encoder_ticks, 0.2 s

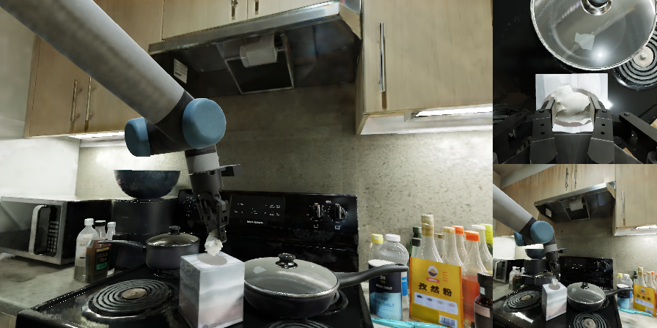R joints -214 -98 126 -132 -93 12, 439 -145 191, 18 -17 -97, -71 -70 -1, 39. Camera -132 -323 303, 98 19 10, 18 -98 3
-383,934,3480,541,994,2179,39

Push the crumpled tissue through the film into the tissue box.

-373,938,3485,529,988,2183,0
